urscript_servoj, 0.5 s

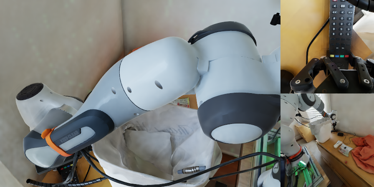R joints 28 50 -14 -84 19 127 45, 666 210 13, -9 5 -99, 64 76 -2, 49. Camera 289 441 744, 29 -64 -71, -91 -41 0
servoj([0.4828, 0.8717, -0.2520, -1.4593, 0.3328, 2.2210, 0.7922])
rq_move(115)

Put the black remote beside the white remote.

servoj([0.4764, 0.7618, -0.2552, -1.5115, 0.3003, 2.1678, 0.7943])
rq_move(229)
